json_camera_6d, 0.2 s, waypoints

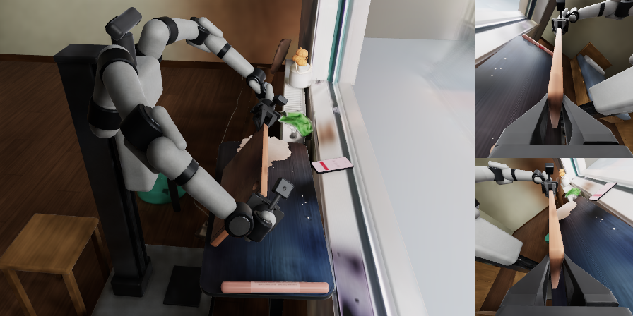R 59 116 1086, -5 -31 95, 81 55 22, 21. L 88 -101 1410, -21 77 -60, -82 -47 -32, 21. Camera 914, 0 -83 -56
{"right": {"position": [0.059, 0.116, 1.086], "rotation": [0.586, -0.780, -0.221, 0.809, 0.545, 0.221], "gripper": 0.021}, "left": {"position": [0.088, -0.101, 1.410], "rotation": [0.532, -0.423, -0.733, -0.820, -0.472, -0.323], "gripper": 0.021}}

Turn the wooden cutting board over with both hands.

{"right": {"position": [0.082, 0.133, 1.094], "rotation": [0.670, -0.715, -0.199, 0.742, 0.648, 0.171], "gripper": 0.000}, "left": {"position": [0.114, -0.085, 1.414], "rotation": [0.622, -0.380, -0.684, -0.768, -0.464, -0.441], "gripper": 0.000}}
